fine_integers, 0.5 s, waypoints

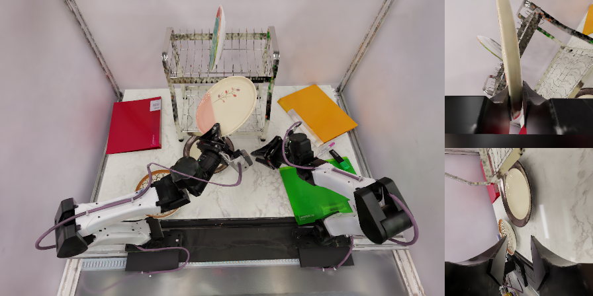R 288 -86 130, 60 63 -49, -20 -48 -86, 35. L 240 56 380, 85 -51 13, -15 -47 -87, 12. Camera -185 47 970, 52 0 -85, -2 -100 -1
28825,-8569,13010,-20496,6069,-5748,3529,23971,5632,38003,-12795,13410,-20291,1187

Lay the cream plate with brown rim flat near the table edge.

29361,-1195,6064,-20114,5944,-5131,3502,28574,8850,47342,-16161,9852,-22551,0
